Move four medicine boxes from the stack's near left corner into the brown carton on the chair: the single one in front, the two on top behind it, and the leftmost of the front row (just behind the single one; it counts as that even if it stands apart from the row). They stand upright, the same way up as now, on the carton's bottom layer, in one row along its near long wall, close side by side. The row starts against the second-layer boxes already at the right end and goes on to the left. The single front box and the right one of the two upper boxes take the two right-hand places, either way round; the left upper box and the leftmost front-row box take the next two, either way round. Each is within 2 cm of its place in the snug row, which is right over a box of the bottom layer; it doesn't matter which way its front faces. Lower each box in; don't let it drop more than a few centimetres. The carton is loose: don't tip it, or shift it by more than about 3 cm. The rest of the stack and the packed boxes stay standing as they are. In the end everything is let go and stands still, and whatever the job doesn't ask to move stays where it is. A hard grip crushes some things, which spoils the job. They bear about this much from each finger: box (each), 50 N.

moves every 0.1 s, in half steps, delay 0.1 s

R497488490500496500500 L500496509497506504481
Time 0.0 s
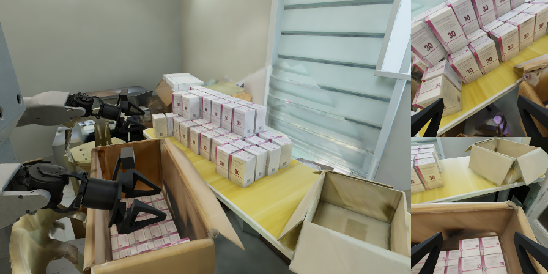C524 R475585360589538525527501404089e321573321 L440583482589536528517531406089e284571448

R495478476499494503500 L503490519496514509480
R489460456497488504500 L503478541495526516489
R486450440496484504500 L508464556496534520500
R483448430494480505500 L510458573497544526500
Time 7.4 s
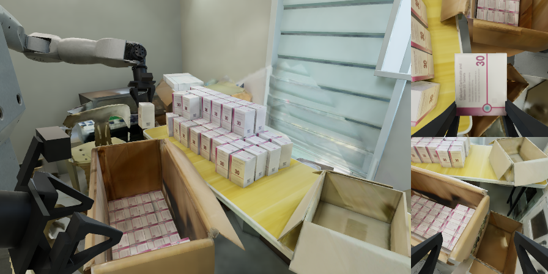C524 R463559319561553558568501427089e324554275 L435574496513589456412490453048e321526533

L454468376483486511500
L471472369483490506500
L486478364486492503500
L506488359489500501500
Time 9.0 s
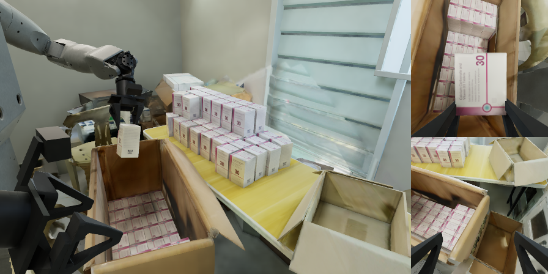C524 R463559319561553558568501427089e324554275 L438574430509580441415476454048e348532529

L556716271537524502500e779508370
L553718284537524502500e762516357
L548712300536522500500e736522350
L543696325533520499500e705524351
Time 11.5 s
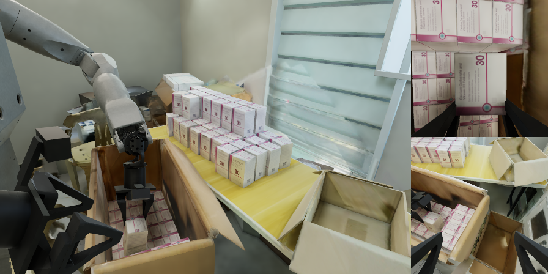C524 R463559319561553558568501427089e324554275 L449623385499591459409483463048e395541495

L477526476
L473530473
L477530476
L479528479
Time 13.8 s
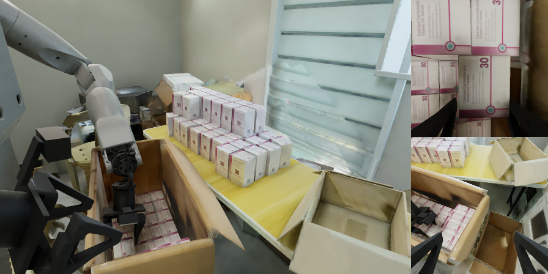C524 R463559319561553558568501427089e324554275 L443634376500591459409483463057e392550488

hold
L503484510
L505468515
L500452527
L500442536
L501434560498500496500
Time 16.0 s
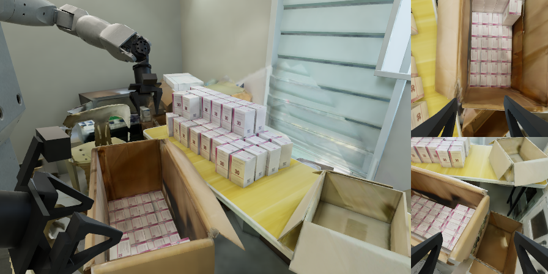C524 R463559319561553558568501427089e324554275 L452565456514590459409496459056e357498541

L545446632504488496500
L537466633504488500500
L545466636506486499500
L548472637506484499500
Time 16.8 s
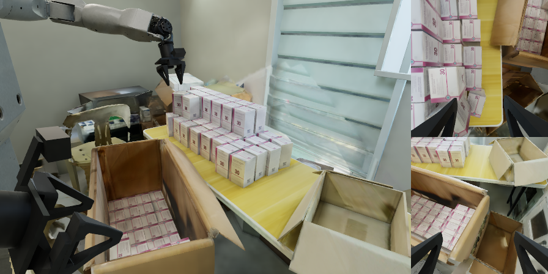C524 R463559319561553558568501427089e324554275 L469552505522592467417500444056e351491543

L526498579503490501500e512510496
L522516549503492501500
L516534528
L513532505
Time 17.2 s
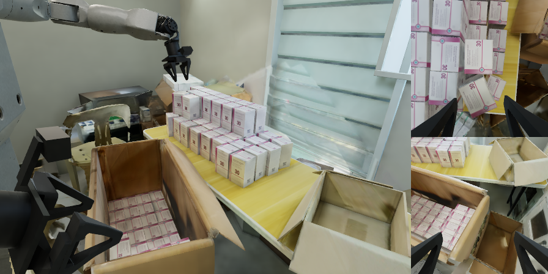C524 R463559319561553558568501427089e324554275 L474553520524592471422501438056e353492543

L510532493
L505530493
L504526494
L503518496
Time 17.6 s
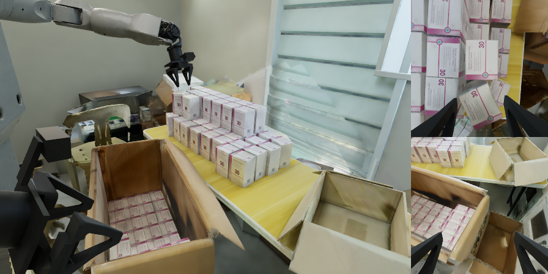C524 R463559319561553558568501427089e324554275 L476558519524593471422501438056e355494542

L501512497
L500508500
L500506500
hold
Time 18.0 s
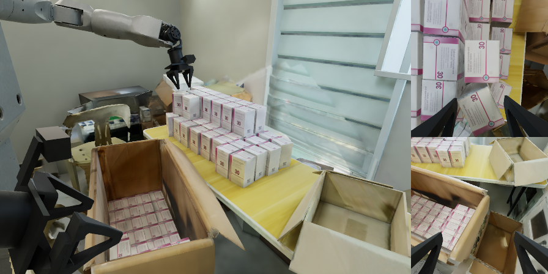C524 R463559319561553558568501427089e324554275 L476560519524593471421501438056e356494542

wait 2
L505512488
L510520479
L512530474
L511532477499504503500
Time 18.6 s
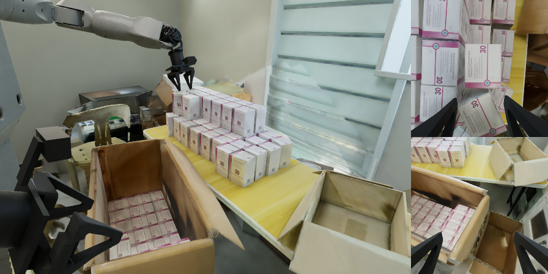C524 R463559319561553558568501427089e324554275 L478562517525592471421501438056e357495541

L506532486
L505528493
L504522496
L504520496
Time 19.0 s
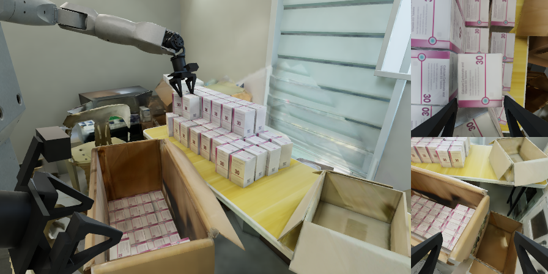C524 R463559319561553558568501427089e324554275 L479567514523593470421500439056e360498540

L503514496
L502510495
L499504498
hold
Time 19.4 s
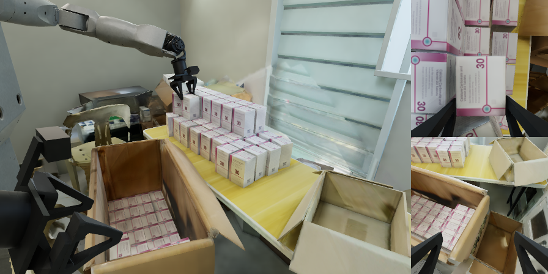C524 R463559319561553558568501427089e324554275 L480570514523593470421500439056e361499540

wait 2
L501500502500498500495
L501500502500498500495
L500500500500500500492
L498500501500500500492
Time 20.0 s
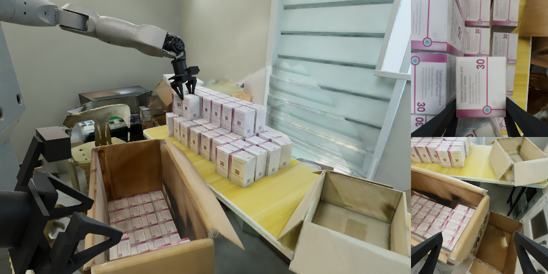C524 R463559319561553558568501427089e324554275 L480570513523593470421500439051e361499540

L498500501500500500492
L501500502500500500495
L500500500500500500495
L497486490500500500506
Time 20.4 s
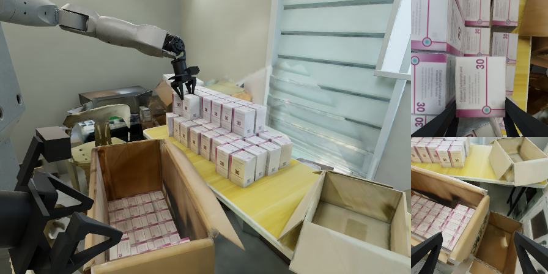C524 R463559319561553558568501427089e324554275 L480570513523593470421500439049e361499540

L494472483
L473460460497502499500
L454452447497504499500
L423462440495506498500
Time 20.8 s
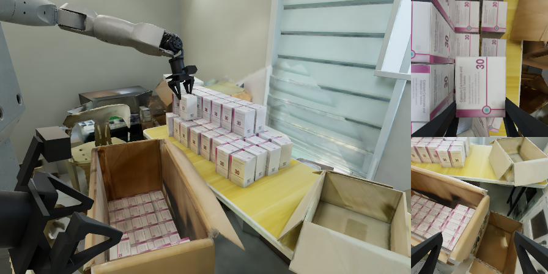C524 R463559319561553558568501427089e324554275 L476567507522593469420499440049e358498540

L404478436495508498500
L387492431494508501500
L383506431493508504500
L384510428492508502500
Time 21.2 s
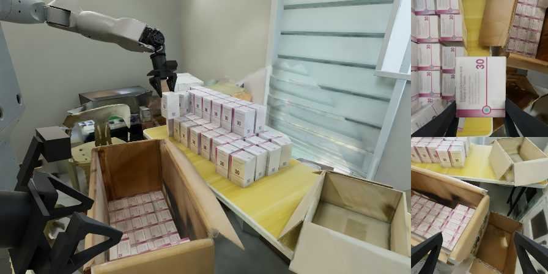C524 R463559319561553558568501427089e324554275 L458563493521591465417497445049e345495544

L386510427494508501500
L388510419493510504500
L396510413493510504500
L425510394493508504500
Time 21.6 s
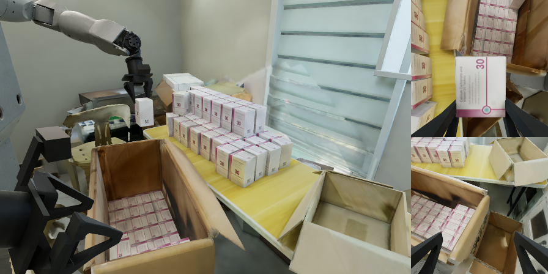C524 R463559319561553558568501427089e324554275 L437565477517590459413494450049e332494545

L450510377493508504500
L490508362495510503500e568554489
L517504353495512503500e601570479
L534512349495510503500e625578469
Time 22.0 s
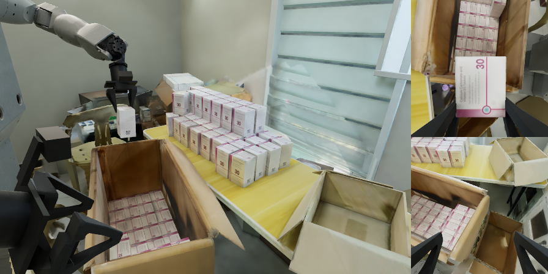C524 R463559319561553558568501427089e324554275 L429567457514589456412491454049e336499543

L542520341495510503500e641580457
L542534345496508504500e641578448
L542550350497508504500e640576440
L533574361500508504500e628574434
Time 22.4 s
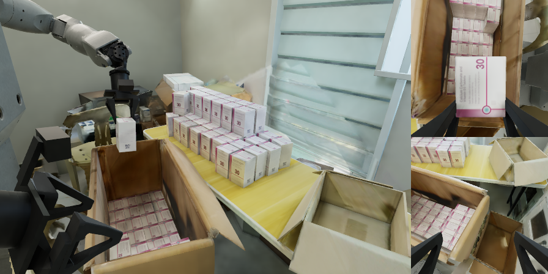C524 R463559319561553558568501427089e324554275 L435570436511588454411489457049e354510538

L524594368501508506500e618572428
L516610383501508506500e603570429
L511618396503508505500e587568428
L509618411503506505500e572566429
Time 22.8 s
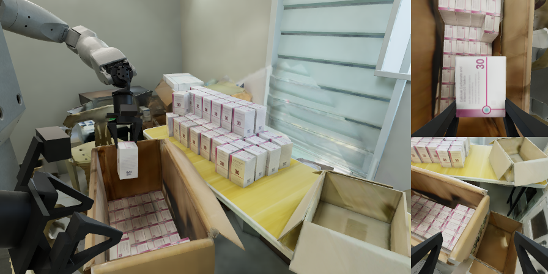C524 R463559319561553558568501427089e324554275 L439585419507589456410487459049e370520529

L506610419503506505500e557564431
L504594431503506505500
L505584442
L507568452501502502500
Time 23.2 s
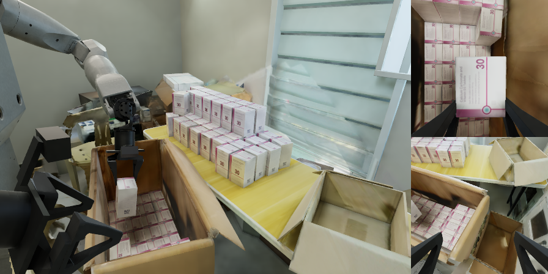C524 R463559319561553558568501427089e324554275 L439607405502591458409484461049e380531517

L506560459
L505546464501502502500
L502538468
L501530475501504502500
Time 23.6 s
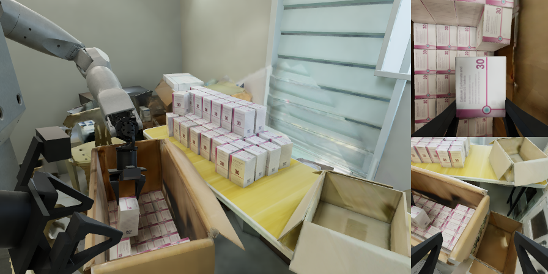C524 R463559319561553558568501427089e324554275 L441619399501591460409484461049e384538509

L503524479
L502518481
L504514485
L503510487
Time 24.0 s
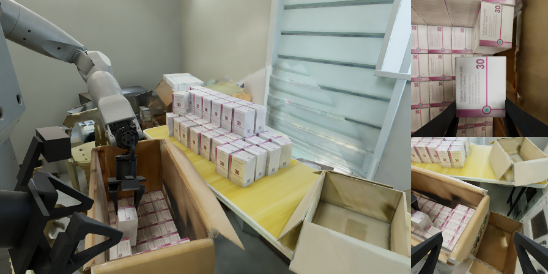C524 R463559319561553558568501427089e324554275 L440624396499592460409483463049e386540505

L502508490
L503502492
L503500496
L503498496
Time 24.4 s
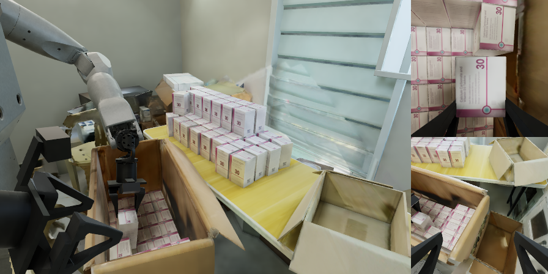C524 R463559319561553558568501427089e324554275 L441625395499592460409483463049e387541504

L503498496
L503498496
L503498496
L503498496
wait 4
L493510495
L487518491
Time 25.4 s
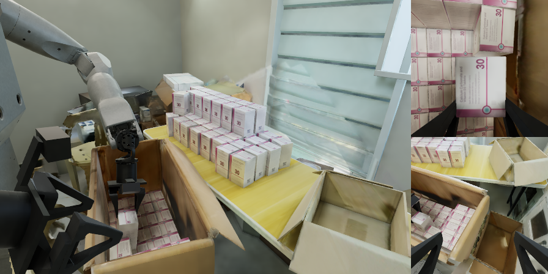C524 R463559319561553558568501427089e324554275 L441625394500591459409483463049e387541504

L482526487
L476528483
L482526487
L489522487e487524487
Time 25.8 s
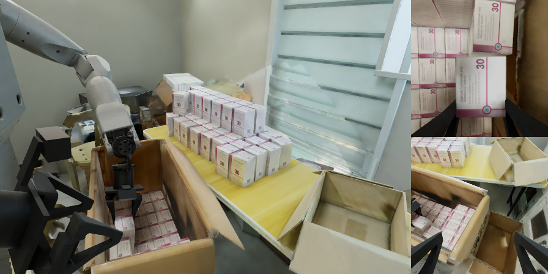C524 R463559319561553558568501427089e324554275 L438629392500591460409483463049e386544502

L496518493e487522487
L495518494
L494514496
L498510496
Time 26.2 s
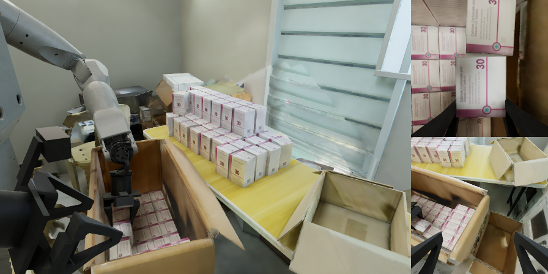C524 R463559319561553558568501427089e324554275 L437633391500592460408484463049e384547500

L502506499
L500504500
L498504501
L498504501
L498504501
L498504501
L498504501
hold
L498504501501498502514
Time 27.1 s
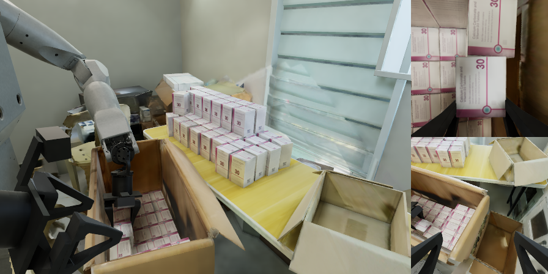C524 R463559319561553558568501427089e324554275 L438633391500591459409483463049e384547500

L497504499501500502508
hold
hold
hold
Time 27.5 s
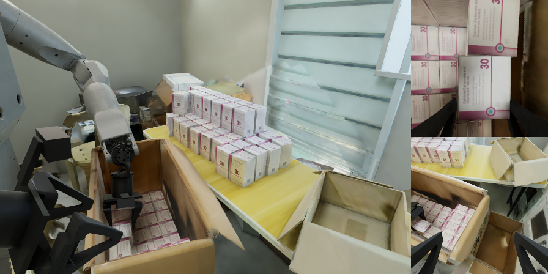C524 R463559319561553558568501427089e324554275 L438634391500592460409483463057e384547499

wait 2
L502484508
L503470514
L504452527
L503446537499498498500
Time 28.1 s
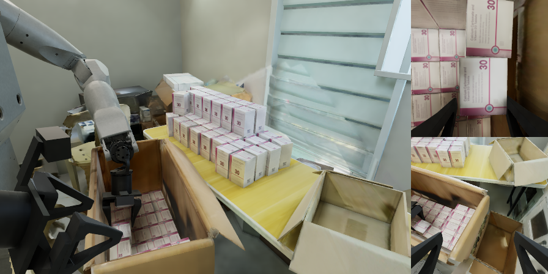C524 R463559319561553558568501427089e324554275 L437631391499591460408483464057e384546501

L503436559498498496500
L501430573499498494500
L500416594500498491500
L503406606499498489500
